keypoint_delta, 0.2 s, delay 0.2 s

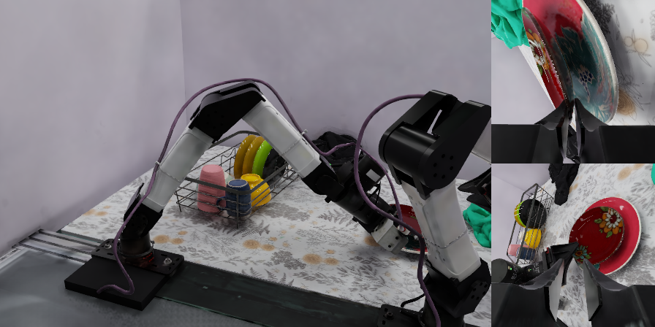R 456 399 826, -14 26 95, 66 75 -11, 26. L 335 527 921, 76 61 20, -60 79 -14, 7. Camera 579, 0 38 92, 100 0 0

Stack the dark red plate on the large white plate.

R500500500503503500497496500 L500517500512486503503495500
